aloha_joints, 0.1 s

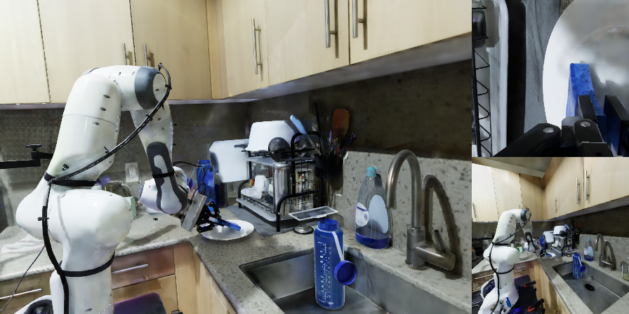R joints 40 20 9 -131 -111 133 53, 485 385 64, 86 0 -52, -52 -1 -86, 10. Camera 35 -666 460, 45 89 -12, 89 -46 -6
[0.704, 0.353, 0.158, -2.282, -1.938, 2.320, 0.931, 0.12]

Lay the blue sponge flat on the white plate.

[0.704, 0.352, 0.158, -2.282, -1.938, 2.320, 0.931, 0.40]
